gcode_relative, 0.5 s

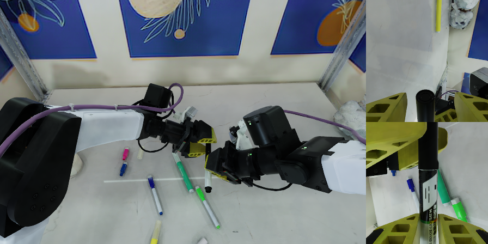R 316 -40 95, 32 65 -69, -10 -70 -71, 15. L 390 -48 93, -12 -92 -38, -2 -38 92, 43. Camera 40 38 560, 68 -3 -73, -4 -100 0

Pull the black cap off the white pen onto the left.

T1 G91 G1 X-1.8 Y1.5 Z0.1 A0.1 B0.3 C0.3 S0.0
T2 G91 G1 X2.9 Y1.7 Z-0.5 A0.4 B-0.5 C0.5 S0.0
